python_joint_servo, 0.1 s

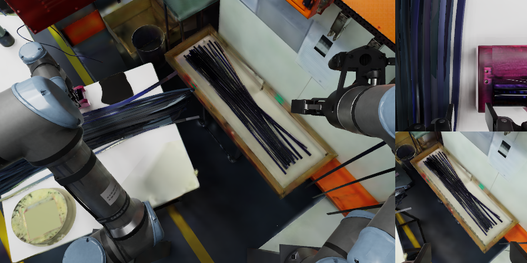R joints -41 -53 -111 -86 70 44, 369 -227 512, 47 3 -88, 3 -100 -2, 88. L joints -53 -122 -102 -47 91 -81, 559 569 85, -2 0 -100, 89 46 -2, 40. Camera 77 -1 1072, 36 6 -93, 8 -100 -4
right.servo_j([-0.709, -0.927, -1.929, -1.499, 1.223, 0.769])
right.gripper.move(0.088)
left.servo_j([-0.921, -2.123, -1.778, -0.826, 1.586, -1.408])
left.gripper.move(0.040)

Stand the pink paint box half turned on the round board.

left.servo_j([-0.989, -2.198, -1.682, -0.835, 1.569, -1.476])
